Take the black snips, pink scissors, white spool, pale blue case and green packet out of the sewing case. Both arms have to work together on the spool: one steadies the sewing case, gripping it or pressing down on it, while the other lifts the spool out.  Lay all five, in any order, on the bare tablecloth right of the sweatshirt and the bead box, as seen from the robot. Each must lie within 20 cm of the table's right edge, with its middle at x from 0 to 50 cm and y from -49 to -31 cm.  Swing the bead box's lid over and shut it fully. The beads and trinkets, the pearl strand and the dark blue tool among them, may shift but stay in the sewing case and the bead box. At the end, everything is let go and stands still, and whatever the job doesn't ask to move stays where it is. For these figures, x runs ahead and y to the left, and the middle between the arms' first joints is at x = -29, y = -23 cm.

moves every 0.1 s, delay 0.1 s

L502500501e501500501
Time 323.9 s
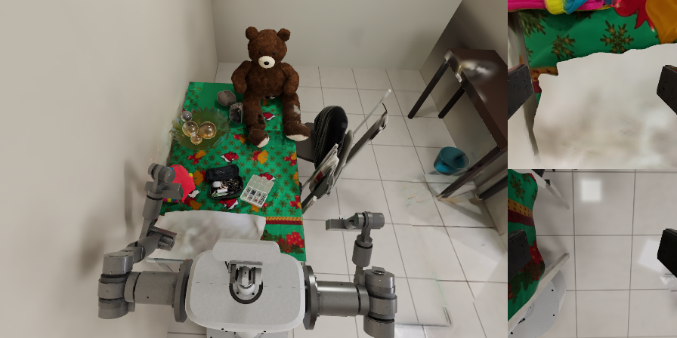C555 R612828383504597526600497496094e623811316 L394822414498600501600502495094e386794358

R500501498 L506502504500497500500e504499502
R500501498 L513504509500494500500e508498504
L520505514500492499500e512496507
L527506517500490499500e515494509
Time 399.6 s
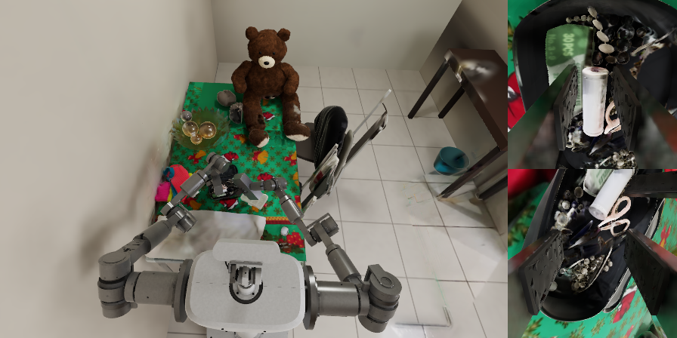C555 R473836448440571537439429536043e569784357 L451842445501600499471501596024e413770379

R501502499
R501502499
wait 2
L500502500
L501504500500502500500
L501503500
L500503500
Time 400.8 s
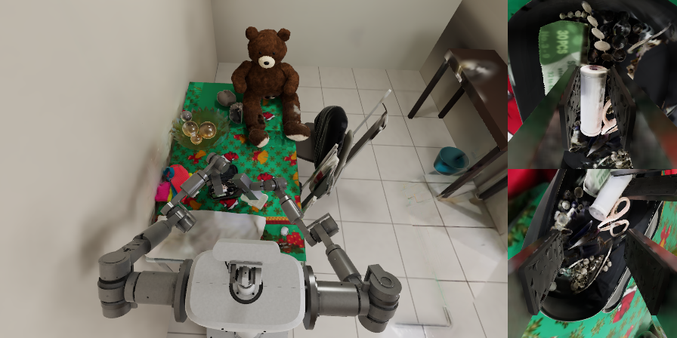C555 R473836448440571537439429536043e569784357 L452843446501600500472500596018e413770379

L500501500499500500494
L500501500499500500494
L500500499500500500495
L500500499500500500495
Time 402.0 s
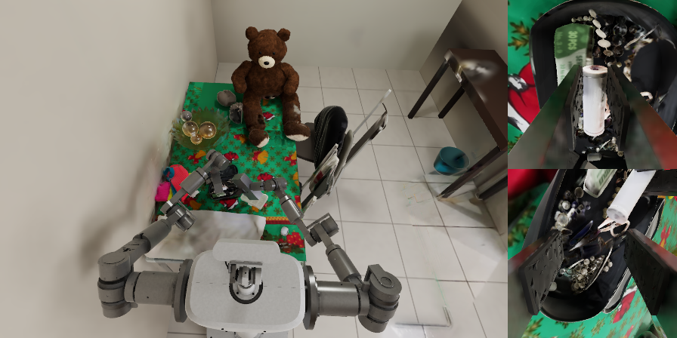C555 R473836448440571537439429536043e569784357 L452837445500600499472501596016e413768380

L500488500500516500500
L500487500500519500500
L500487500500519500500e488489507
L500487500500519500500e487488507
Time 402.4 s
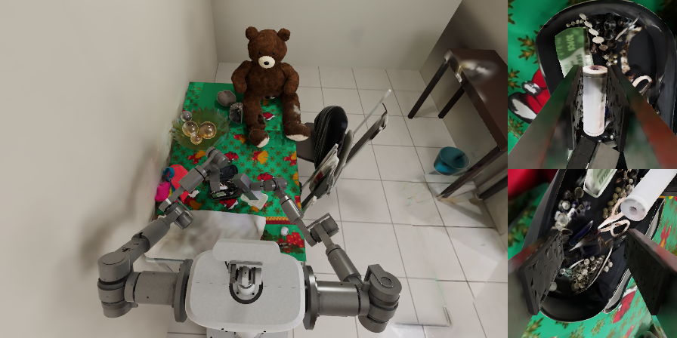C555 R473836448440571537439429536043e569784357 L452832445500600498495502600016e411766382

L499487501500519500500
L499487501501519500500
L499487500501519500500
R499497501 L500493500500511500500
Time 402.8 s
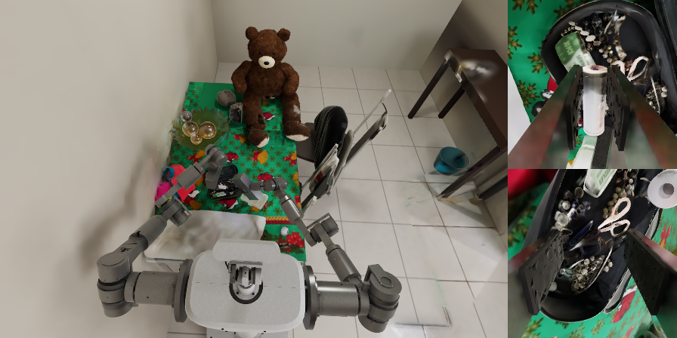C555 R473836448440571537439429536043e569784357 L452827445500600499523501597016e407762384

R498492501 L500498500
R498492501
R498492501
R499491501
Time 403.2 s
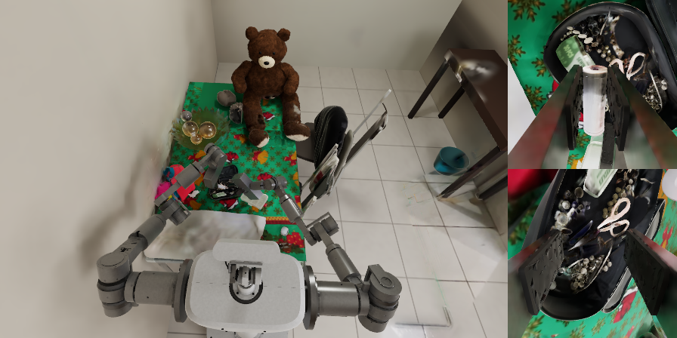C555 R473836448441572536438431536043e569784357 L452825446500600499529501596016e407761385

R500491501
R499492500 Le496495502
R499492500 Le496495503
R500493501
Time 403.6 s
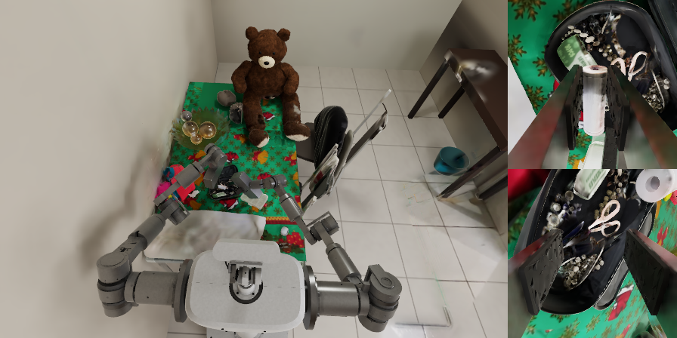C555 R473832448441572536438431536043e569783358 L452825445500600499530501595016e406760385

R500496501
R500496501
R500495501
R500495501
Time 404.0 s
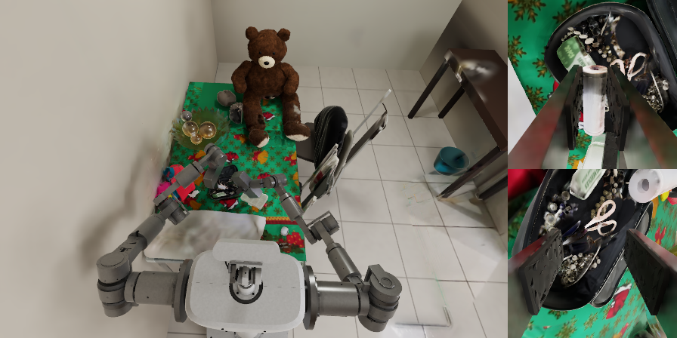C555 R473831448441572536438431536043e569783358 L452825445500600499530501596016e406760385

R499495500
R500496500e495501497
R500496501
R499497501
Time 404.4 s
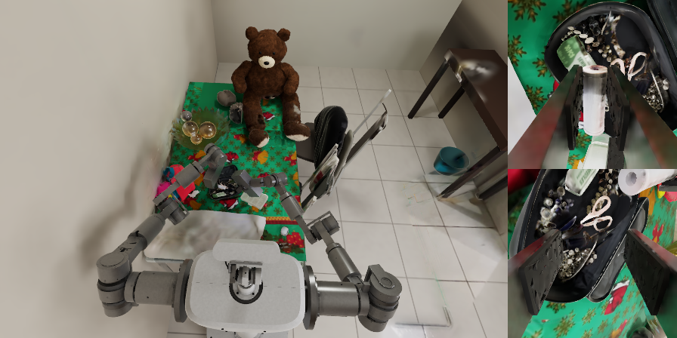C555 R474829448441572536438431537043e569782359 L452825445500600499530501596016e406760385

R500497500
R500497500
R499497501 Le497495502
R499497501 Le497495502
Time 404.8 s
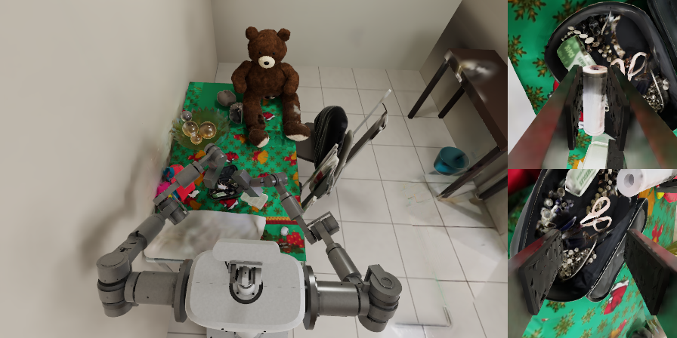C555 R474828448441572536438431536043e569782358 L452825445500600499530501596016e405760385

R500496501
R500496500
R500497500
R500497501
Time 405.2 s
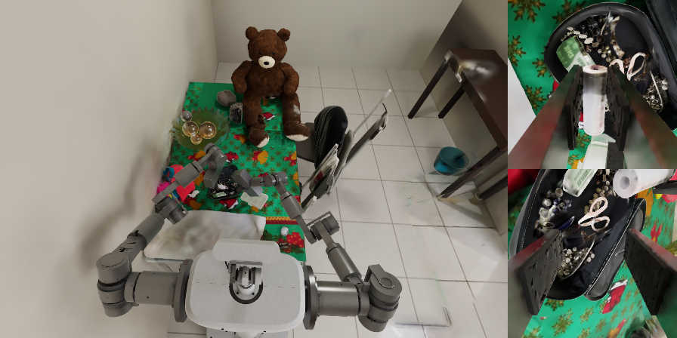C555 R474827448441572536437431536043e569782359 L452825445500600499529501596016e405759386

R500497501
R500497501
hold
hold
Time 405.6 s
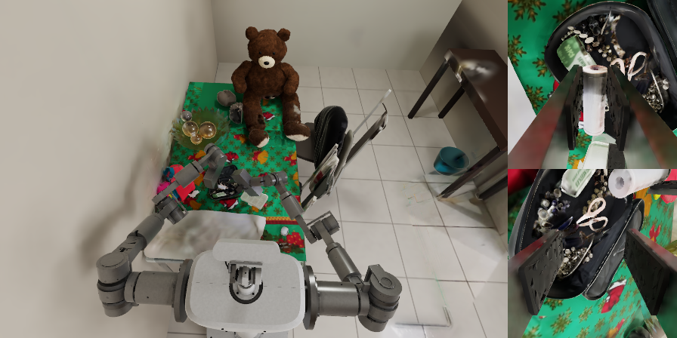C555 R473826448441572536437431536043e569782359 L452825445500600499530501595016e405759386

hold
hold
hold
hold
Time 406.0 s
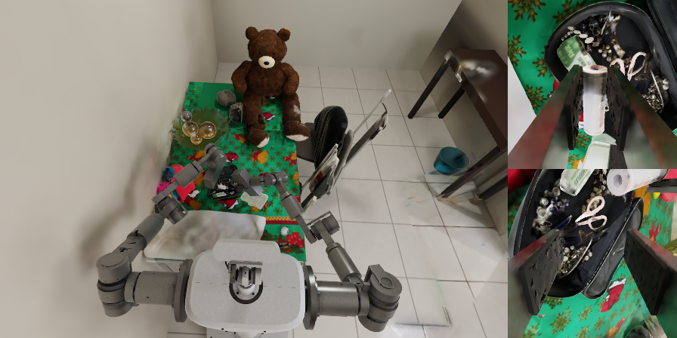C555 R474826448441572536438431536043e569782359 L452825445500600499530501596016e405759386

hold
R501498499e501500500
R505493497498501501500e506501502
R511486493496501502500e513502503
R518481490495500503500e520503505
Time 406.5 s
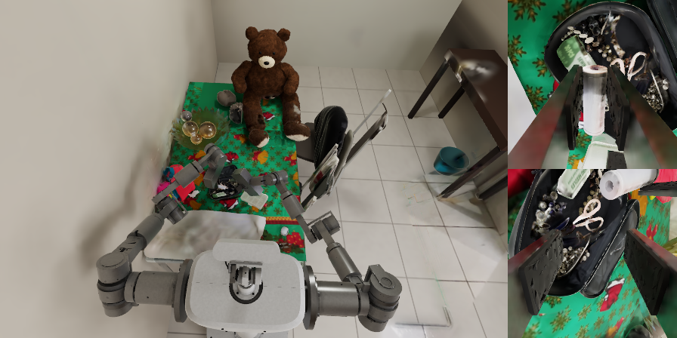C555 R474823447440572535439430538043e571782359 L452825445500600499530501596016e405759386

R523476484494500503500e526504506
R529474476492500502500e532504506
R535474468491499501500e536504506
R542476460491498499500e540504505
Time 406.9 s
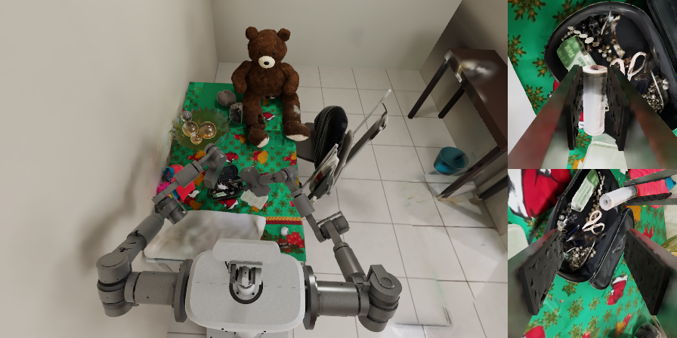C555 R484813438437572528442432545043e582784361 L452825445500600499530501596016e405759386

R549480451491497496500e543503503
R555485444491497493500e546502501
R561492438492497491500e547501499
R568499434493496488500e548501497
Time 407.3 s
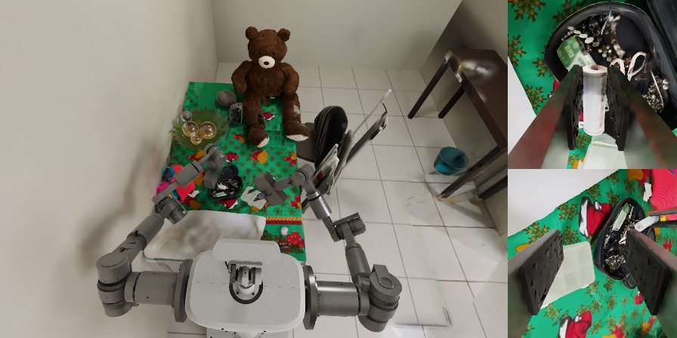C555 R504805415440579515436442551043e600785361 L452825445500600499530501596016e405759386

R575506432493496485500e548499495
R579510433494497482500e546498493
R583513436496498480500e544497492
R583515442498499480500e542497490
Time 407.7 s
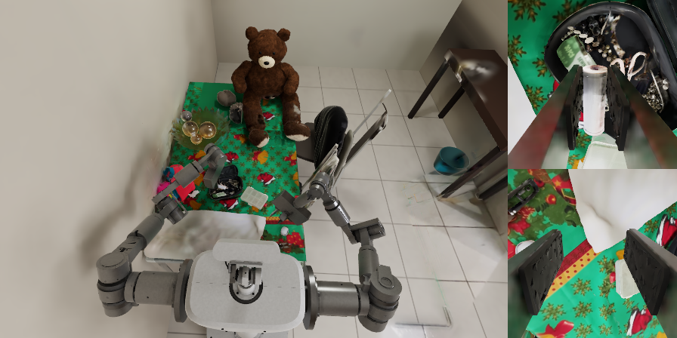C555 R538808381463593502422468553043e621784358 L452825445500600499530501596016e405759386

R581514449499499480500e538497489
R576512456500500481500e533496489
R567509464501500483500e529496490
R555506472501500486500e523497491
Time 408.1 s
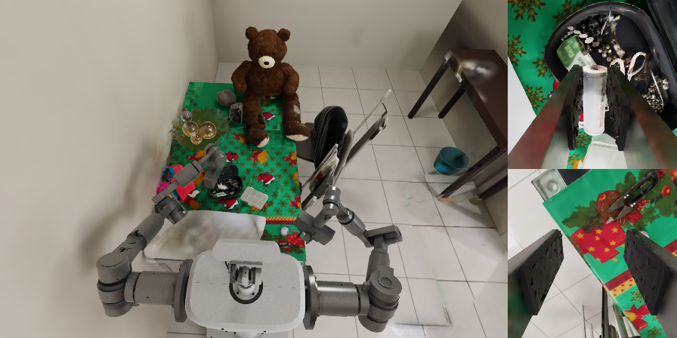C555 R565813362487599501416489554043e634783354 L452825445500600499530501596016e405759386

R541504480501500490500e517498493
R524502489501500494500e510499495
R509501496e504500498
hold
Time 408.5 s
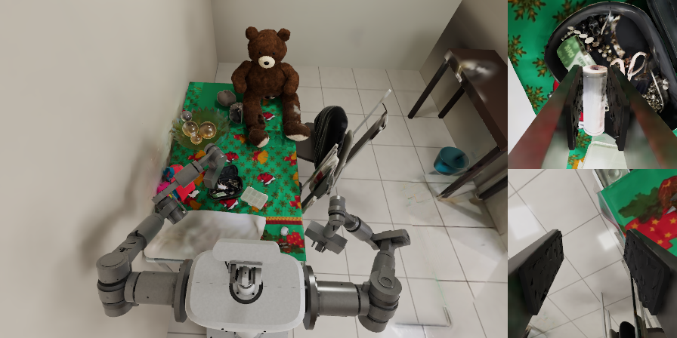C555 R580814354500600501416499554043e640782351 L452825445500600499530501596016e405759386

hold
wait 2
L506501499500502500500e503500500
L524506497501509498500e510503499
L547511492503519496500e518507496
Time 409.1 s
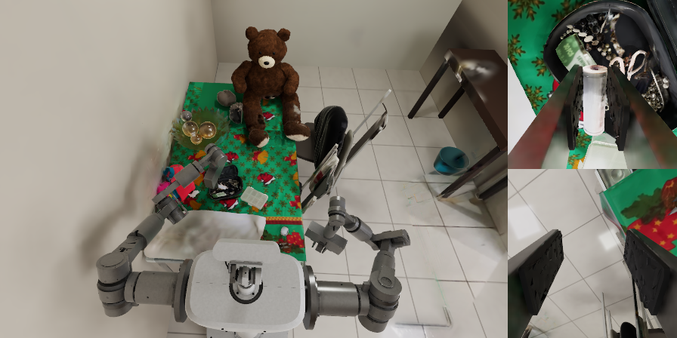C555 R580814354500600501416500554043e640782351 L455826445501600500535500594016e407759385

L567514485504527494500e526510494
L582515478505533493500e531511492
L591513472507536492500e535511490
L596510465508537490500e535511488
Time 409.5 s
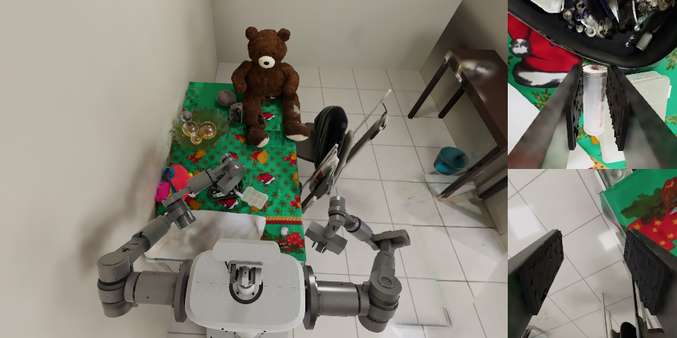C555 R580814354500600501416500554043e640782351 L483831438510599504568490572016e417762383

L594506460507536490500e535510487
L586502458507533491500e534507487
L575498461507528491500e528506488
L556497468506521493500e521505491
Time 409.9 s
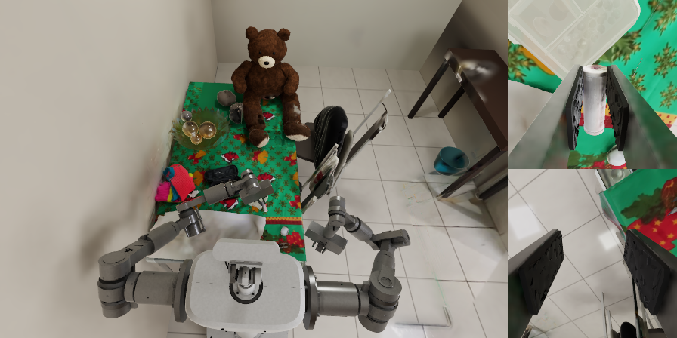C555 R580814354500600501416500554043e640782351 L520833420527596505592473528016e430766377

L533497480504512496500e512502494
L513499492501504498500e505501498
L503500498
hold
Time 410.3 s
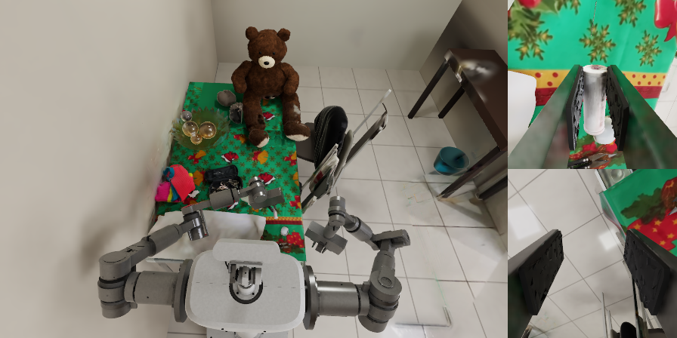C555 R580814354500600501416500554043e640782351 L532832412533594504593467512016e435767375

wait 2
L500505500
L499510500
L500512500e507513489
L500512500e509515487
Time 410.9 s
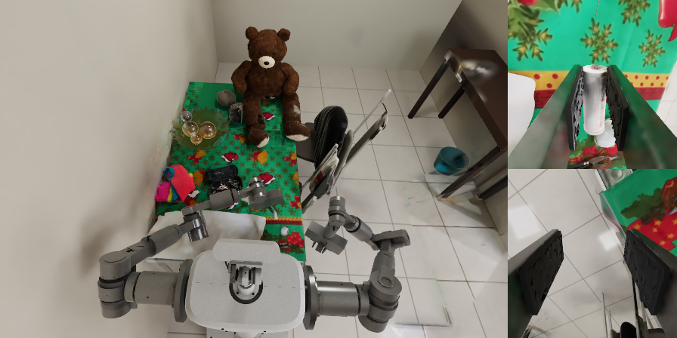C555 R580814354500600501416500554043e640782351 L532835413533594504593466512016e435768374

L501512498
L500512499
L500511499
L500511500
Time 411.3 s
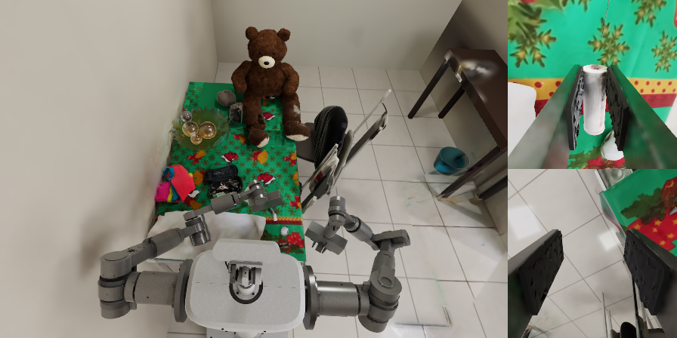C555 R580814354500600501416500554043e640782351 L532840412533594504593467513016e437773370

L500512500e507508491
L500512500e507509490
L501509499
L500507500
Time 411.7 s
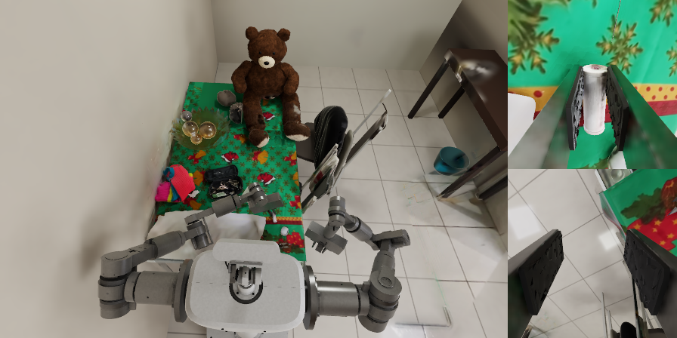C555 R580814354500600501416500554043e640782351 L532845413533594504593467512016e438776367

L500504500500500500516
L500501500500500500516
L500500500500501501506
hold
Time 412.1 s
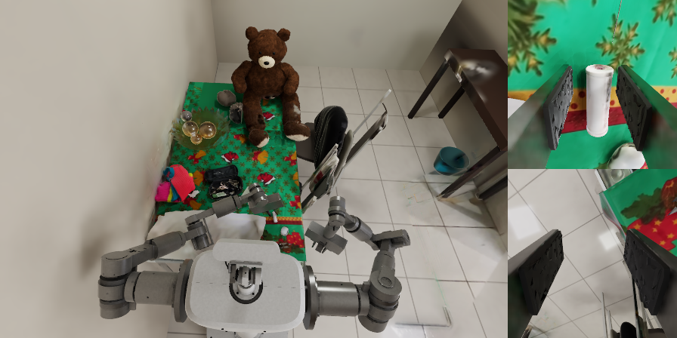C555 R580814354500600501416500554043e640782351 L532846413533594504594467512031e439776367

hold
hold
L500497499
L500493500
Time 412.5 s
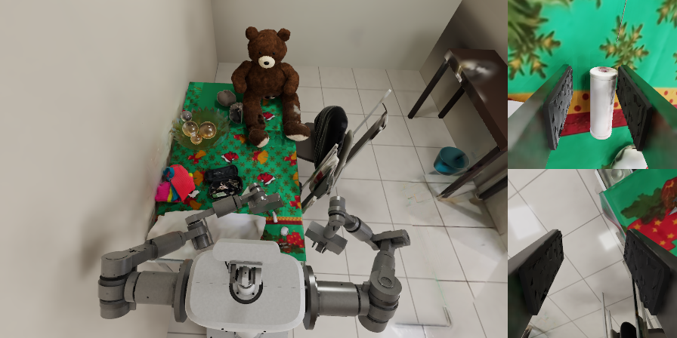C555 R580814354500600501416500554043e640782351 L532846413533594504594467512031e439775367

L500489500
L500487500
L500491500
L500491500498492499540
